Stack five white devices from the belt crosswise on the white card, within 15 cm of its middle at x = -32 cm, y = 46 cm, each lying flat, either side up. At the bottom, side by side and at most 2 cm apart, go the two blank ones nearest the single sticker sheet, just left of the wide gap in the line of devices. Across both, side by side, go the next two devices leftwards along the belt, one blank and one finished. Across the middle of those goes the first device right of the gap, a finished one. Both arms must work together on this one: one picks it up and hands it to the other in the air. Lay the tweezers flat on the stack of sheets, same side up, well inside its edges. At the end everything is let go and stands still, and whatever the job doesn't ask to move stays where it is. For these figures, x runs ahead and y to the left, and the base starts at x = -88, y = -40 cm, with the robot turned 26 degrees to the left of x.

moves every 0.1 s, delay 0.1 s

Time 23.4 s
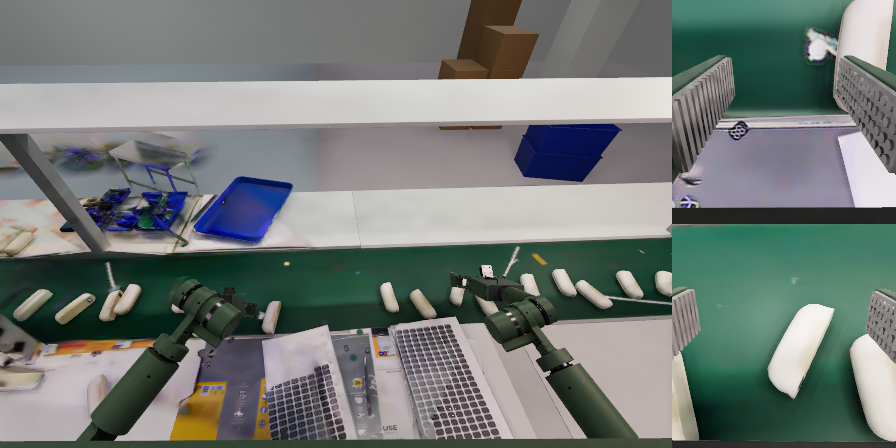C543 R603688392501566575600500499086e609641252 L432698365501590543600500498058e405640261 E500543

L541517524
L524520513
L509518505
L503512502
L500503501
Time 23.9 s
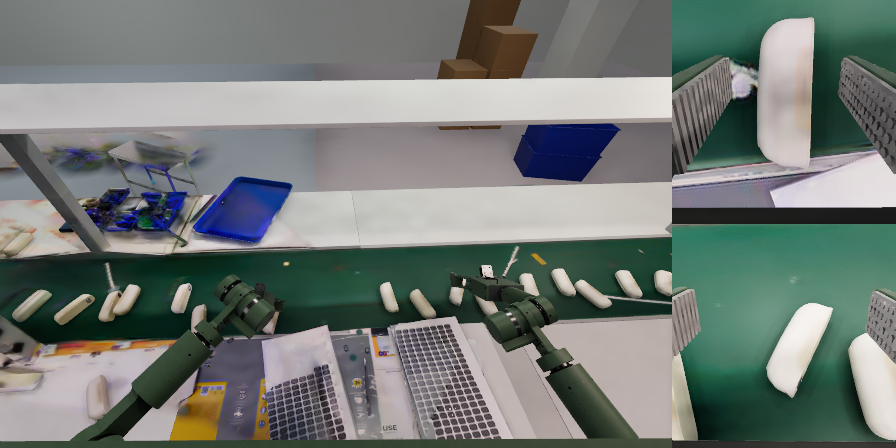C543 R603688392501566575600500498086e609641252 L446706373503590543600500494060e412635269 E500543

hold
hold
L500507500500502501500
L500515500500504501500
L500517500
L499517500
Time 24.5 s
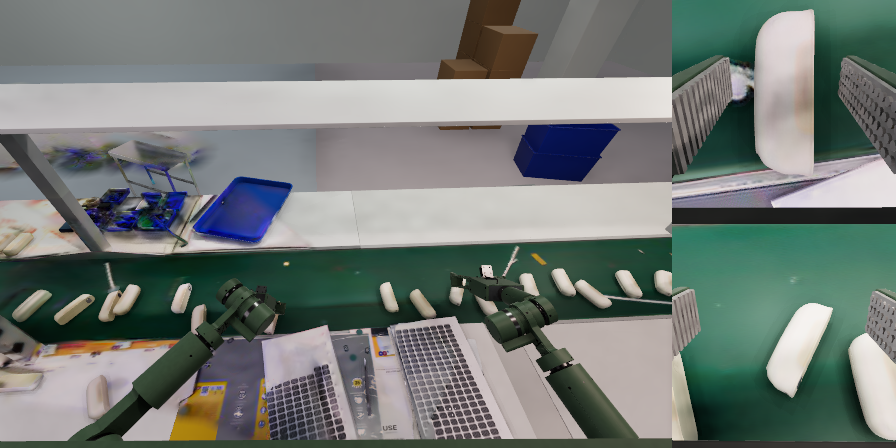C543 R603688392501566575600500498086e609641252 L446710374504590543600500490060e411635270 E500543

L499515499500500500491
L499514499500500500491
L500508499499500500465
L500503500499500500473
L500501501500500500484
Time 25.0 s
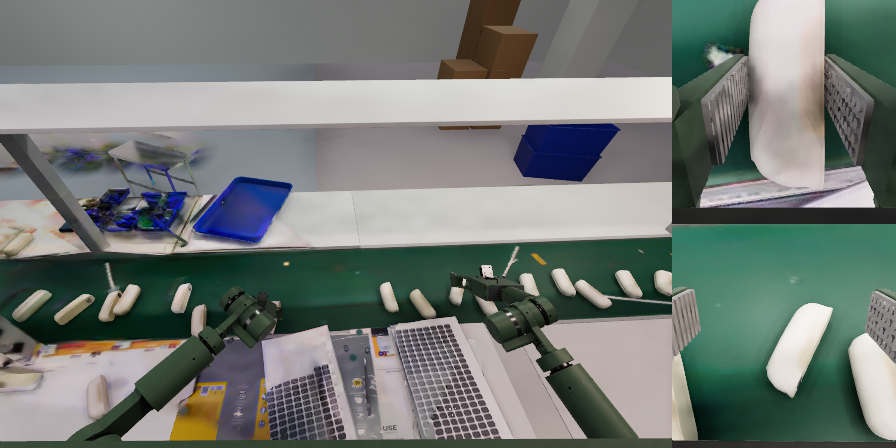C543 R603688392501566575600500498086e609641252 L446717374504590543600500490039e411635270 E500543

L500500500500500500486
L500500500500500500486
L500501500500500500486
hold
L500487500
L500474500
L495460498
L489450494
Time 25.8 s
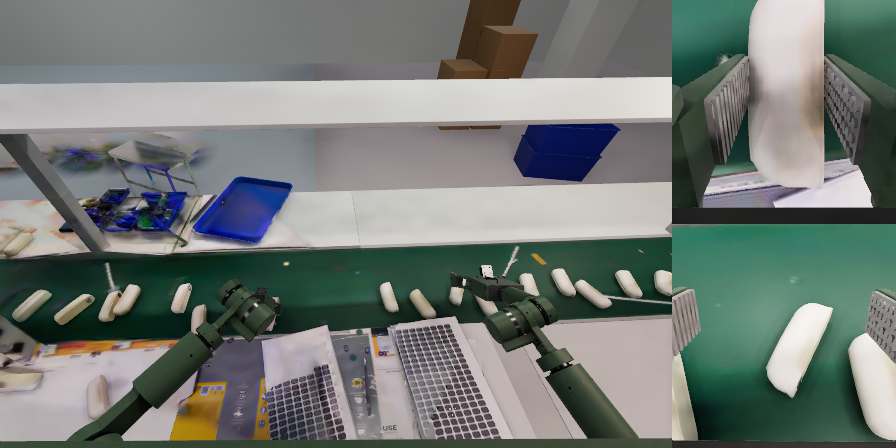C543 R603688392501566575600500498086e609641252 L446708373504591542600500490038e410636269 E500543

L472462485501495500490
L456477477501490500490
L449491472500488500490
L449499471500487500490
L448502470500488500490
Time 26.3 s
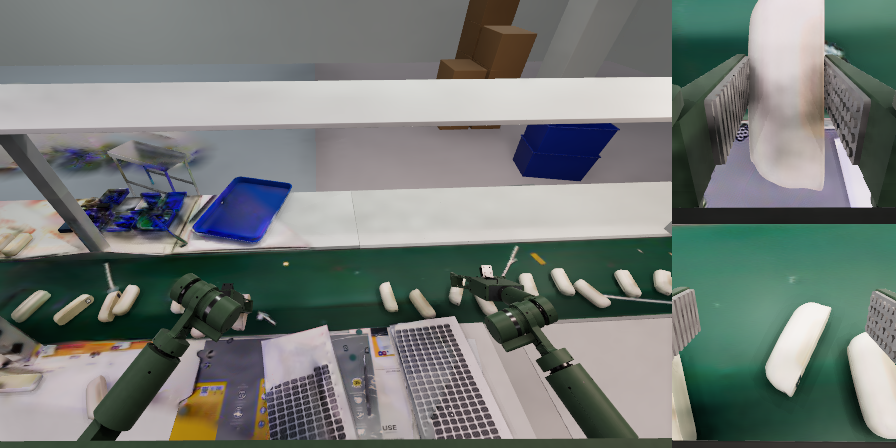C543 R603688392501566575600500498086e609641252 L426693362497590543600500505038e405640260 E500543

L448504470500489500490
L447504470500489500490
L448505470500489500490
L446504470500488500490
L446504470499488500490
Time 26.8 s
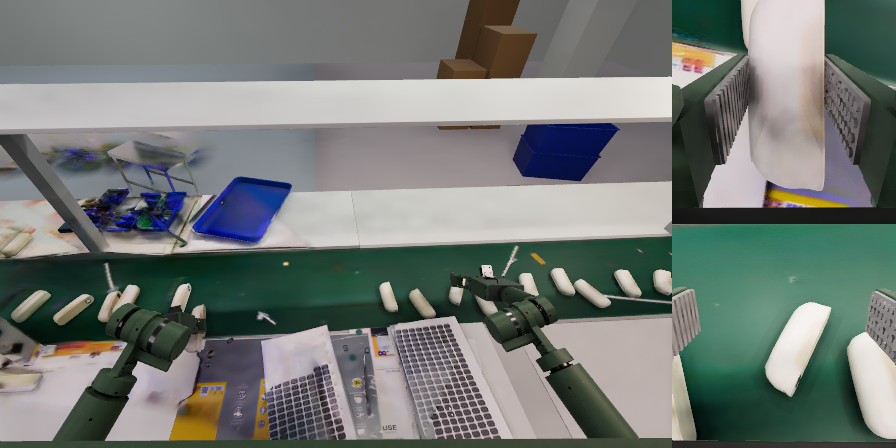C543 R603688392501566575600500498086e609641252 L397695346488590542596500527038e396644243 E500543

L448503470500489500490
L448503470500489500490
L448506470499486500490
L448506471500484501490
L452513472500489500490
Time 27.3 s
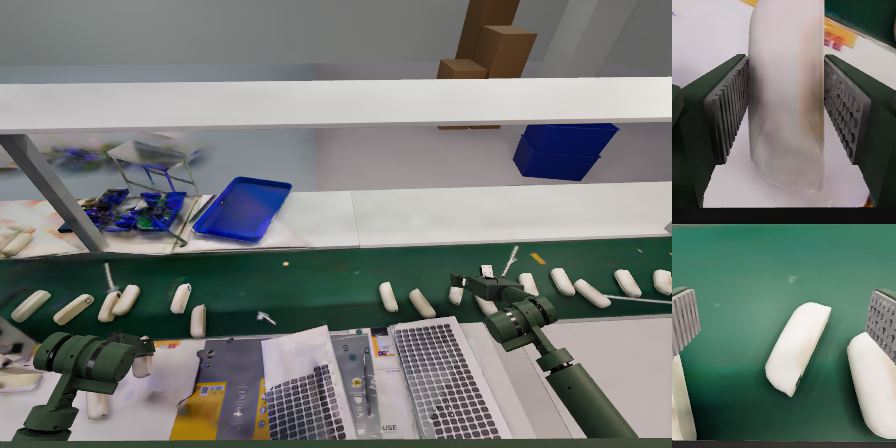C543 R603688392501566575600500498086e609641252 L368696330478590537587500550038e390644229 E500543

L457521475500494500490
L474523484e497497482
L490524492
L497514497
L499503499
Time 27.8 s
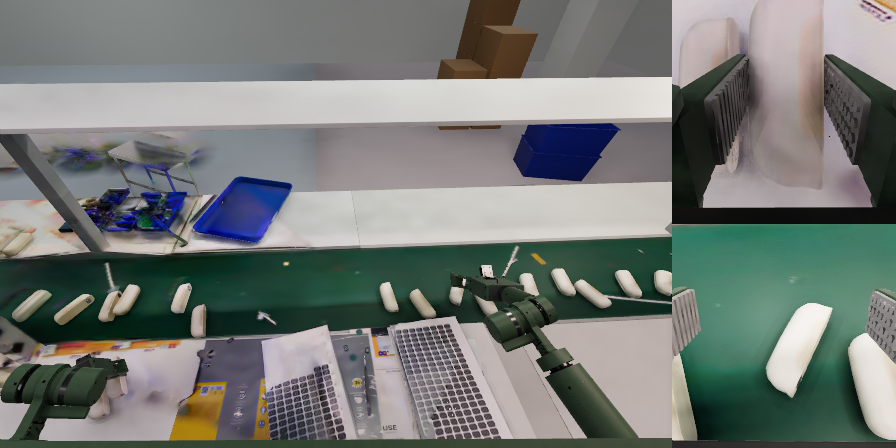C543 R603688392501566575600500498086e609641252 L353706321475590536582500557038e388643219 E500543

hold
hold
L500508500
L501515500
L501515499499500499490
L500513499
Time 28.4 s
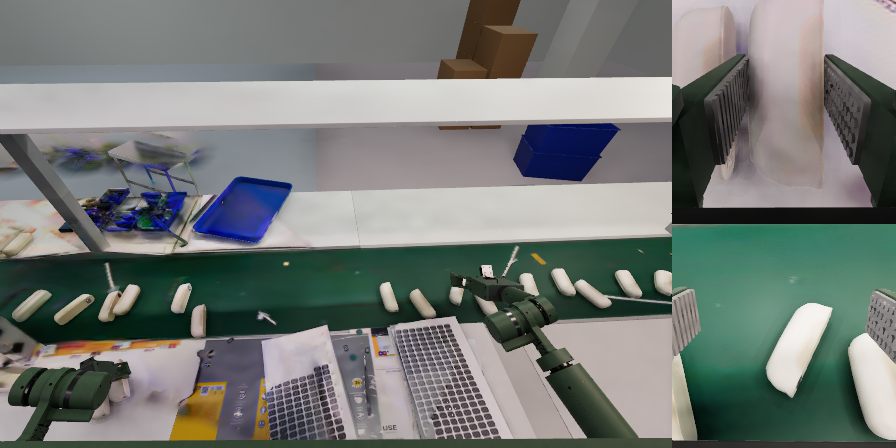C543 R603688392501566575600500498086e609641252 L353711321475590535582500557038e388642219 E500543

L499510500
L500509500
L500505500500500500514
L500502500500500500509
L500501500500500500507
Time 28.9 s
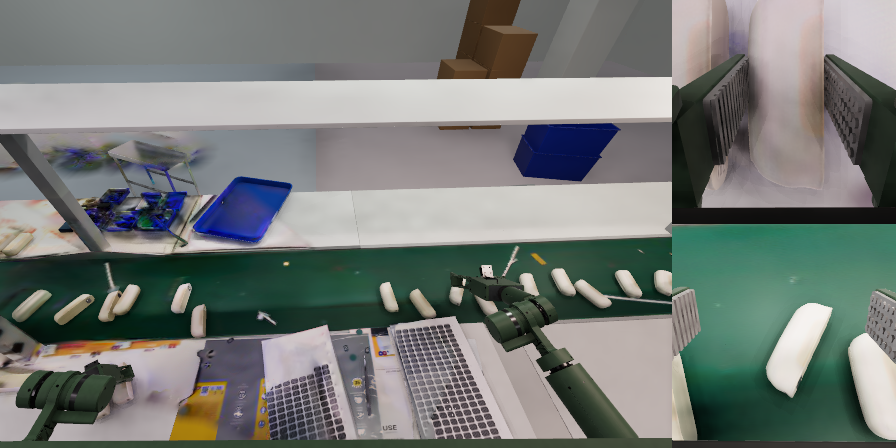C543 R603688392501566575600500498086e609641252 L353715321476590535582500557042e388642219 E500543

hold
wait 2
L500487500
L500473500
L509465513
L517459524
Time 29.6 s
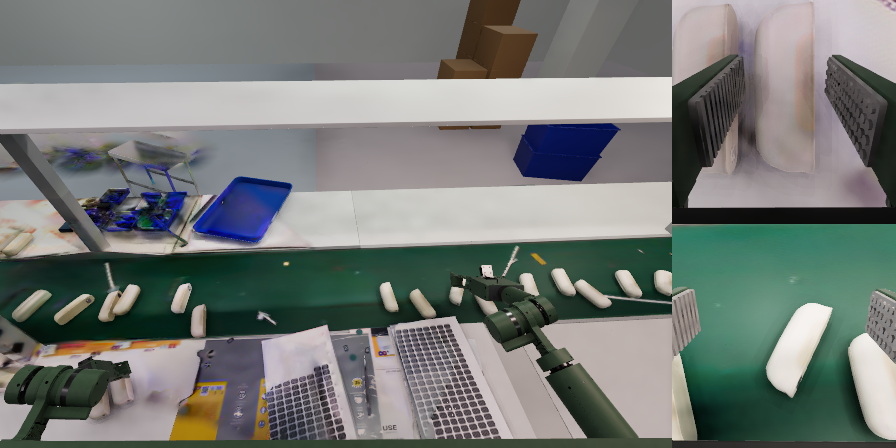C543 R602688392501566575600500499086e609641252 L353707322475591534582500557046e388643221 E500543

L527471538502506501505
L535485548503512501505
L537493550502512501508
L536498550502510501506
L536501549502512501510
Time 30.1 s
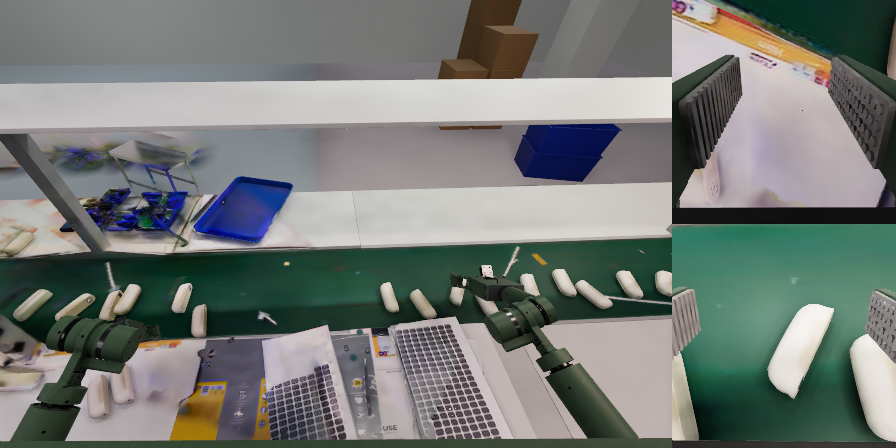C543 R603688392501566575600500498086e609641252 L370697344480589540590500544051e389644239 E500543

L536503548502513501508
L533510545502509500507
L531516542501506500500
L519521524
L507520510
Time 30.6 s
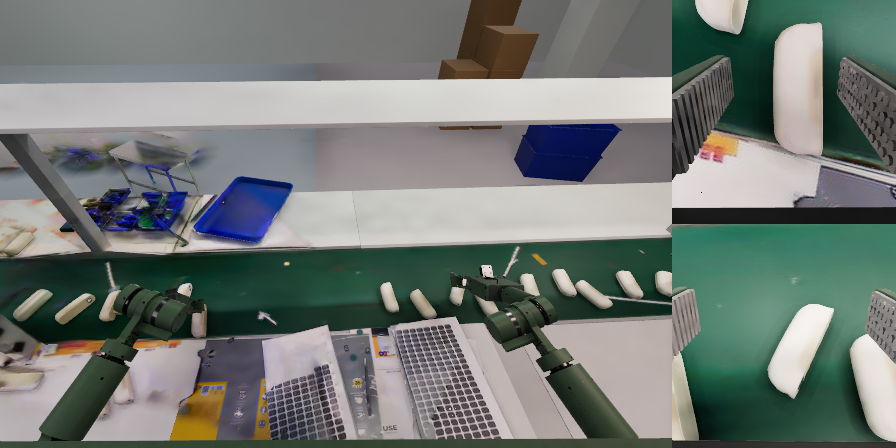C543 R603688392501566575600500498086e609641252 L388702368486588546596500528059e391641256 E500543

L502513502
L500502500
hold
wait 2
L499508500
L498515499500499500500
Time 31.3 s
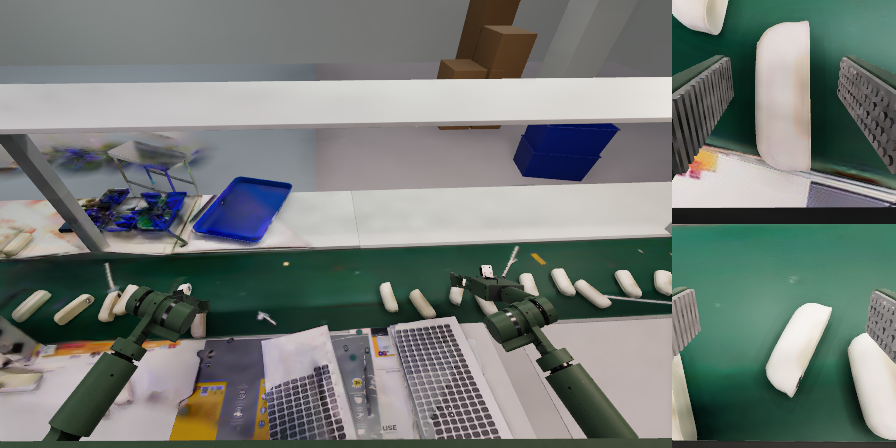C543 R603688392501566575600500498086e609641252 L389707369487588546596500528059e392641257 E500543

L499517499
L500517499
L500515499500500500492
L500514499500500500492
L500508499500500500466
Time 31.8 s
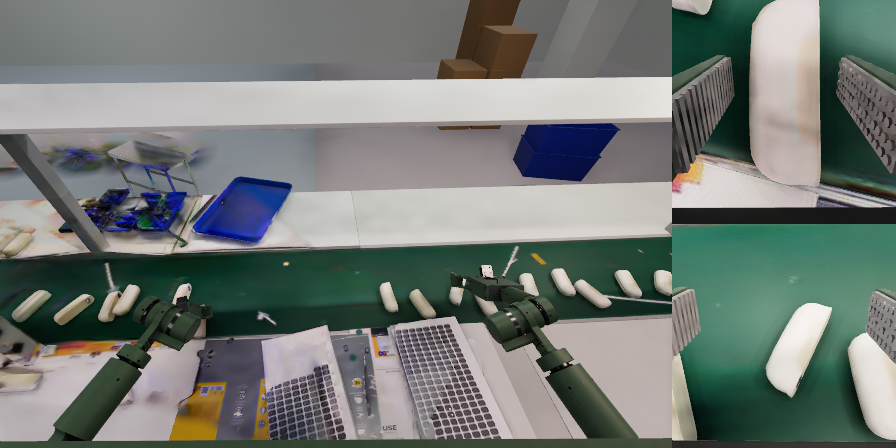C543 R603688392501566575600500498086e609641252 L389715369486588546596500529055e392641256 E500543

L499503499500500500473
L499501500500500500484
L500501500500500500486
L500501500500500500486
L500501500500500500486
L500487500
L500474499
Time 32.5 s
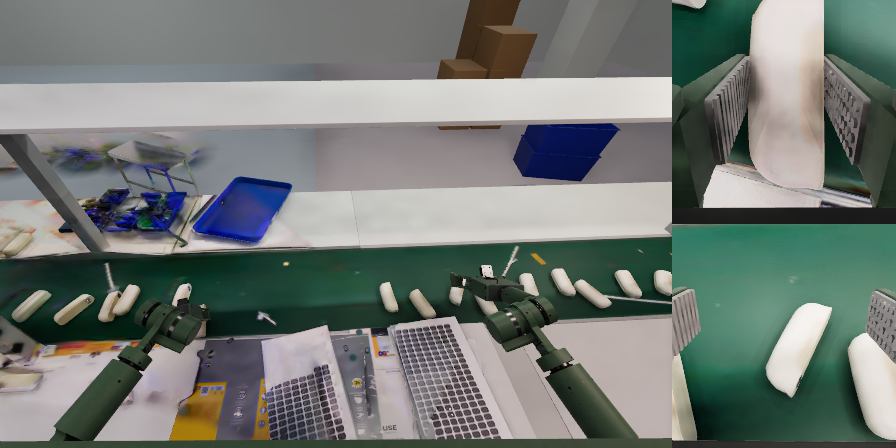C543 R603688392501566575600500498086e609641252 L388715369486588546596500529038e392641256 E500543

L500458500
L499445499
L491453487501505500490
L483464475501509500490
L480482469500518500490
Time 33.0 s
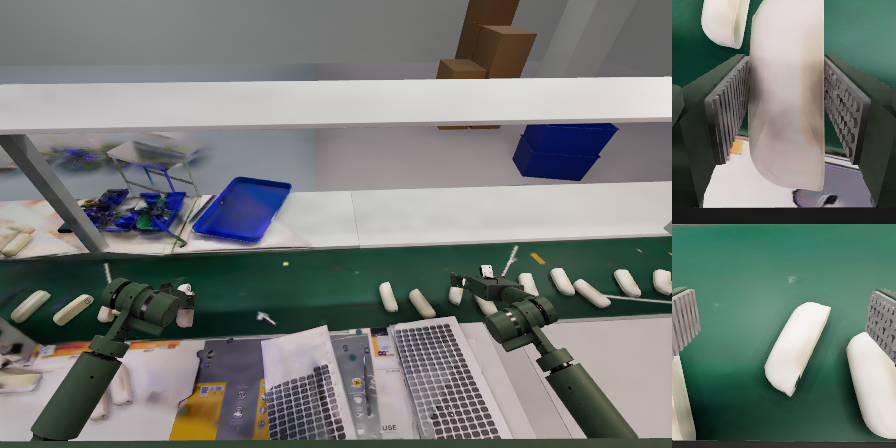C543 R603688392501566575600500498086e609641252 L386692365489588547597500524038e388641254 E500543

L481492470500526500490
L474499462500527501490
L471501457500528501490
L469504454499528501490
L467504453499527501490
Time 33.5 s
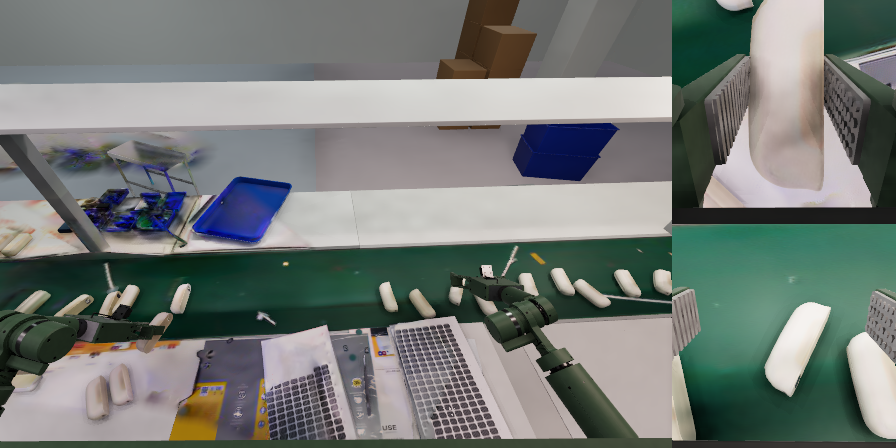C543 R603688392501566575600500499086e609641252 L373689345513588547596500473038e362636234 E500543

L470504454500527501490
L471504456500528501490
L477506463499528501490
L482506473499527501490
L479512471499518500490
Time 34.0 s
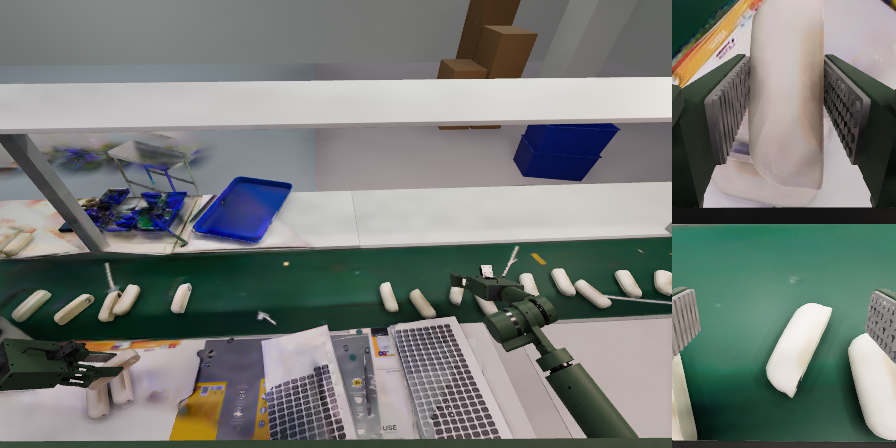C543 R602688392501566575600500499086e609641252 L359691323535588533568501427038e342621220 E500543

L477518468500509500490
L486523479500504500490
L495524491
L499512497
L500502499
